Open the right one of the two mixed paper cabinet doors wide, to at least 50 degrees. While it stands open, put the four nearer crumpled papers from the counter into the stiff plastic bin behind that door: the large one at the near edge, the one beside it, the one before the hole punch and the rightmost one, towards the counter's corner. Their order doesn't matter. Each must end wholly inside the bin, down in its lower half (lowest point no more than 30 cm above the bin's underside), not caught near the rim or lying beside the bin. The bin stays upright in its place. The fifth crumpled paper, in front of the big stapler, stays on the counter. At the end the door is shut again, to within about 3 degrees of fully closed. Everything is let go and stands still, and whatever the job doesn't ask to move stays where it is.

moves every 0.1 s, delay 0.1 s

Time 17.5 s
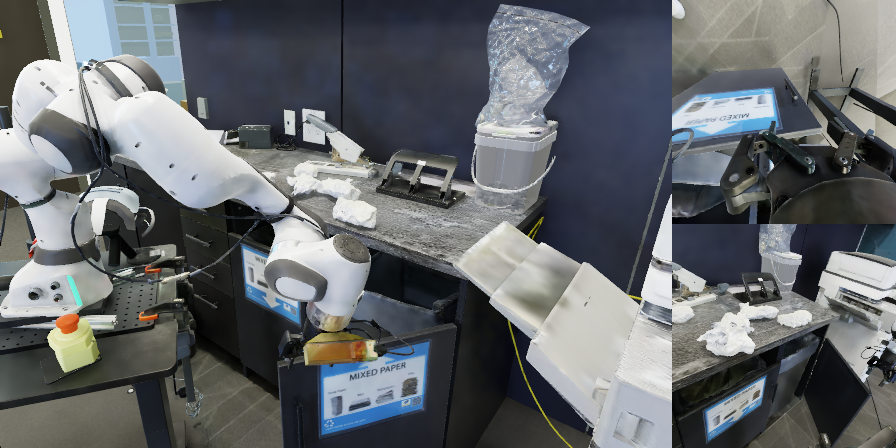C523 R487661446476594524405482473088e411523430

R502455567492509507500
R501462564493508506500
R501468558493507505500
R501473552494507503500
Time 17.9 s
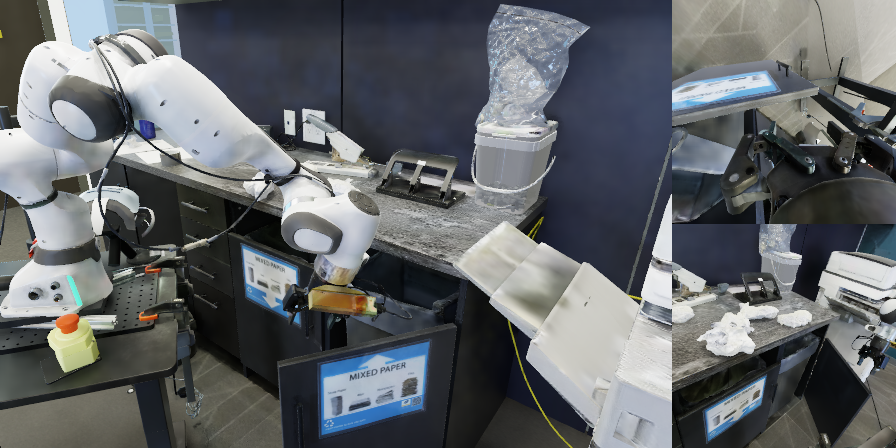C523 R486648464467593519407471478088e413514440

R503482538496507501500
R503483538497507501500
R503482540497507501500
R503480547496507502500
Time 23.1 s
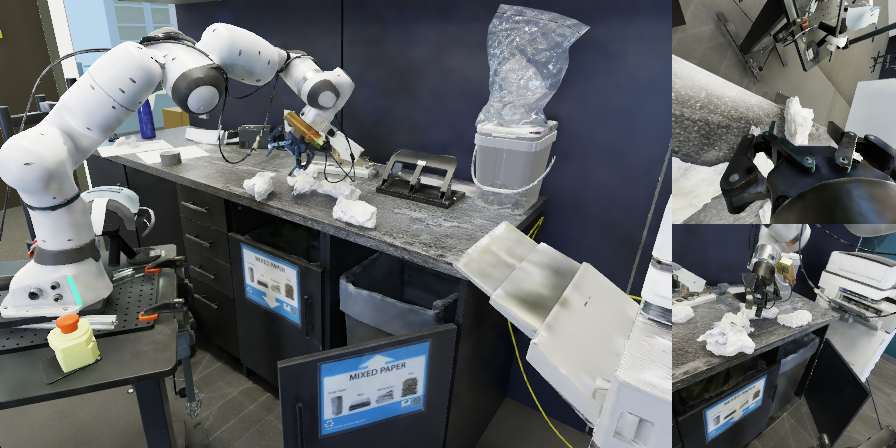C523 R455593592438579500423439520088e419514505

R501501530501507501500
R501501530501506501500
R501502528501506500500
R502503526501506500500
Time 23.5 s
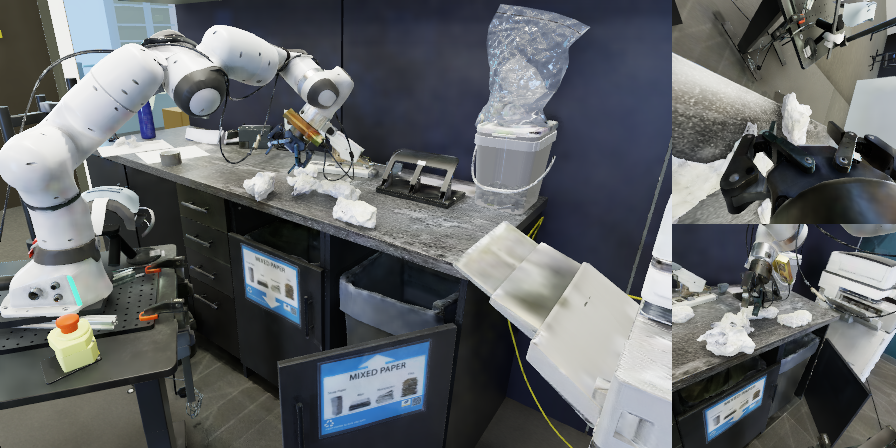C523 R454592595438578501424439521088e419515507

R503504523501506500500
R503504521501506500500
R504504520502506500500
R503504520502506500500
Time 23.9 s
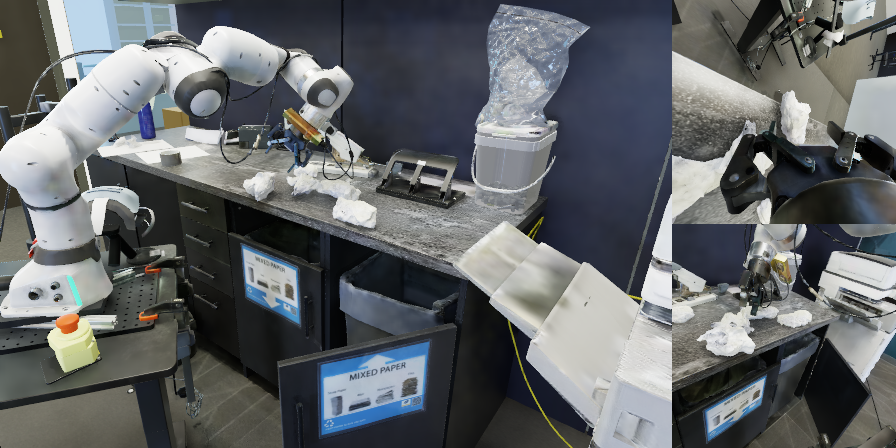C523 R454591596437578501424439522088e419516508

R504505518501505500500
R504505515501503499500
R503504510
R502502505
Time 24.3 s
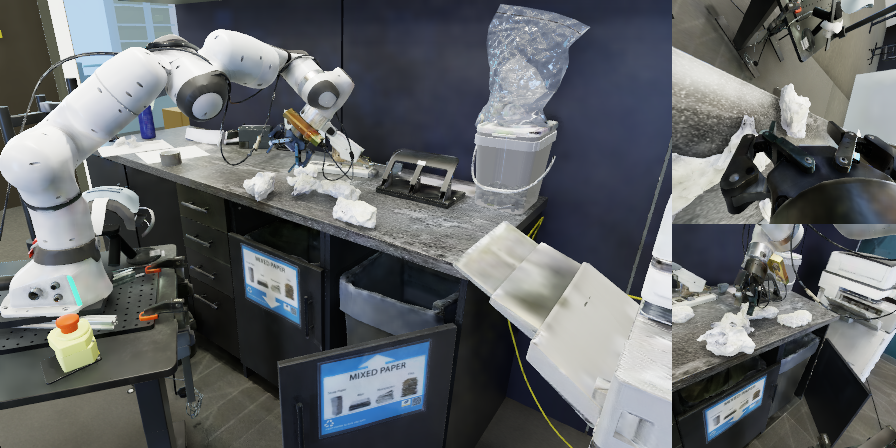C523 R454592600437578504425438524088e420518510

hold
R501498498
R501498498
R499499498
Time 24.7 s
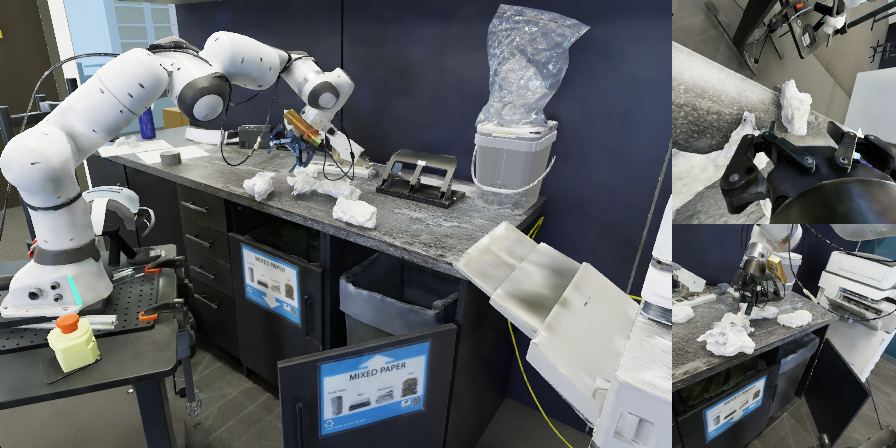C523 R455593602438578505425439524088e420519510

R499499497
R499500497
R498500497
R498500497
R498500497
R498500498
R489511498
R480523499
R474530500
R472530499
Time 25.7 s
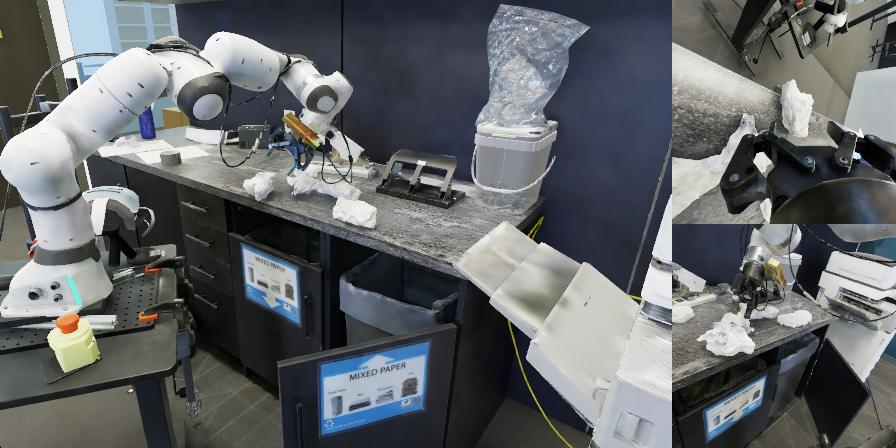C523 R453597602437578505425438525088e420518510

R475525498
R483514497
R487509497
R489506498
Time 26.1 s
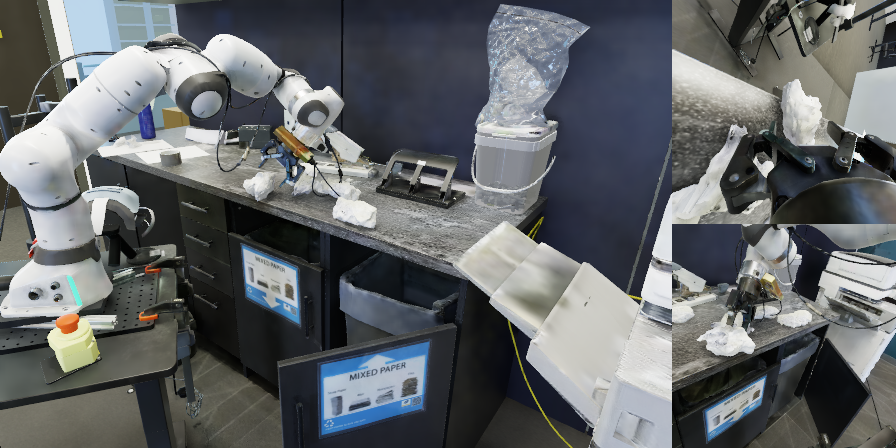C523 R446606602437577504426438526088e419517508

R490505498
R490505499
R491504500
R492504500502500499500
